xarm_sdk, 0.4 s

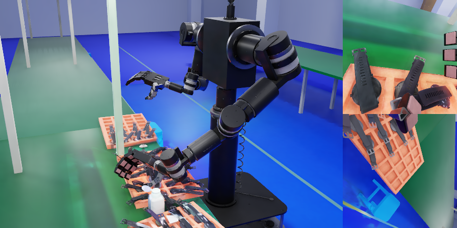R 351 -469 269, 92 2 -38, 2 -100 0, 117, tips -37 84 167, 68 210 227, 65 238 202, 65 257 170. L 594 245 55, -18 -47 -86, -86 50 -10, 91, tips -29 -95 162, 7 -189 193, 0 -215 170, -1 -232 139. Camera 940 1680 945, -32 -88 -34, -94 34 0
right.set_servo_cartesian([351.4, -468.8, 269.1, -179.9, -67.6, 1.1])
right.set_gripper_position(850)
right.move_thumb(-37.4, 84.3, 166.9)
right.move_index(68.3, 210.4, 226.9)
right.move_middle(65.4, 238.4, 202.4)
right.move_ring(64.7, 257.3, 169.8)
left.set_servo_cartesian([593.8, 245.1, 55.1, -173.5, -29.7, -123.4])
left.set_gripper_position(631)
left.move_thumb(-28.7, -94.6, 161.6)
left.move_index(7.0, -189.2, 193.2)
left.move_middle(-0.1, -214.9, 169.9)
left.move_ring(-1.5, -231.6, 138.7)

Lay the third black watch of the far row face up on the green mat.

right.move_thumb(-37.4, 84.4, 166.9)
right.move_index(67.9, 210.3, 226.9)
right.move_middle(65.0, 238.3, 202.3)
left.set_servo_cartesian([595.0, 241.3, 55.2, -173.5, -29.7, -123.4])
left.set_gripper_position(629)
left.move_thumb(-28.6, -94.7, 161.3)
left.move_index(6.9, -189.1, 193.1)
left.move_ring(-1.4, -231.7, 138.7)
